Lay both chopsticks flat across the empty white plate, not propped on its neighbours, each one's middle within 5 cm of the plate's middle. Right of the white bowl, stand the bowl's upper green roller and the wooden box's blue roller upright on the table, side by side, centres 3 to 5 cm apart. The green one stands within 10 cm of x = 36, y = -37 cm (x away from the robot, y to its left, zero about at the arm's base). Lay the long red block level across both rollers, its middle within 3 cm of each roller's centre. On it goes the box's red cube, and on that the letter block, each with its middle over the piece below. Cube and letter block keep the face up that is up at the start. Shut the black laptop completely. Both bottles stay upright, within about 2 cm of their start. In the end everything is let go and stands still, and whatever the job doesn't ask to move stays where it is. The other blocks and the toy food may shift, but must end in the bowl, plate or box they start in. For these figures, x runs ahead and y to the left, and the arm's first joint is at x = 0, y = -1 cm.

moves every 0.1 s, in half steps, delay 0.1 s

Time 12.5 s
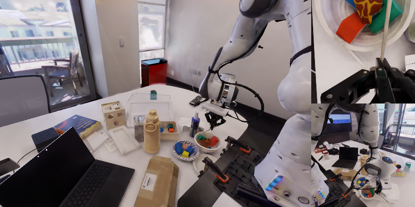C527 R585640440491599492429499570004e590475396

R460448414500516498496
R458452418498518496496
R454454420498518496496
R448456425498518496496
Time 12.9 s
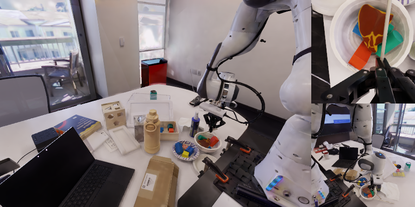C527 R579636430491599490434502575004e586470390

R446458427496520496496
R442462431496520498496
R439466435494522498496
R437470437492524498496
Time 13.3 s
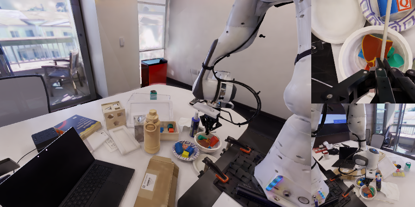C527 R568632418492599487443506582004e580465383

R433472437490524497496
R435478437490528495496
R437482435492530492496
R444488431491532490496
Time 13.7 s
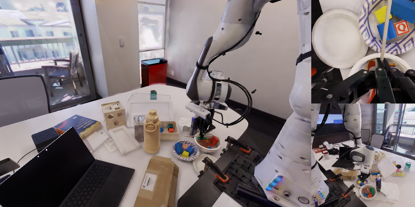C527 R557630409492598482455513588004e575463378

R450494426491534488496
R464504424491538484496
R474510421491542480496
R492522422493544476496
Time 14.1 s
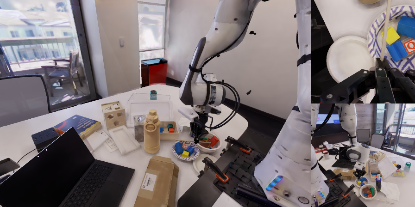C527 R549631398495597478473520594004e568463373

R504532424495544472496
R520546429494542470496
R531554432494542468496
R547562450494536470496
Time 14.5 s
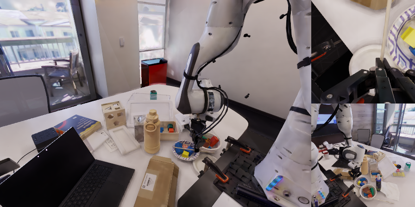C527 R549636386504597474498526597004e560466370

R560566465493532472496
R570564490493522478496
R567560509495514484496
R551548515495508490496
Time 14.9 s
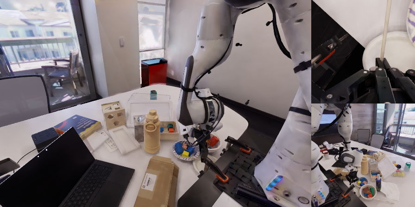C527 R558644381512595470514529595004e554472372

R537546516498506496496
R527542515498502498496
R523540515
R517536513
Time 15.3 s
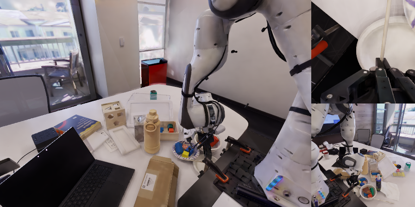C527 R564649382515593467518530594004e552478377

R511534511
R505532510
R500532508
R498532506502498502496
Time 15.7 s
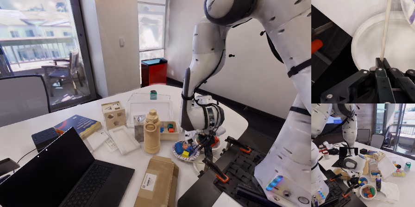C527 R565652383515593467519530593004e551481379

R498532506
R498526506
R498520506
R498514506502496504496
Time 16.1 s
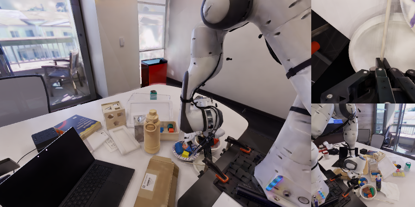C527 R566655382515593466519531593004e550484381

R498512508502496504496
R500508506
R500506504
hold
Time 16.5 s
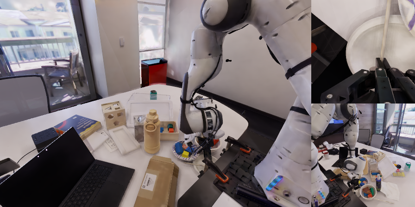C527 R565656383514593467518530594004e551485383

hold
hold
hold
hold
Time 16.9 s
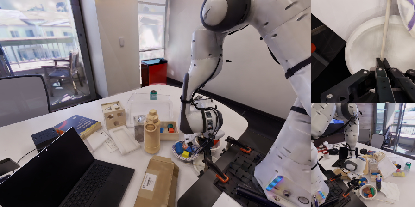C527 R565656383514593467517530594004e551486383

hold
hold
R502498500500500500514
R502498500500500500509
R502498500500500500508
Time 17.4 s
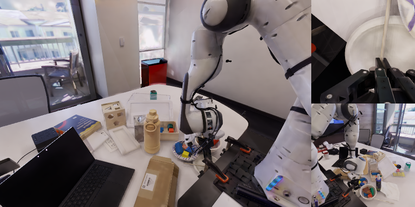C527 R565656383514593467517530594015e551486383

hold
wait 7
R498476508
R495454516502498500500
R491430524504488504511
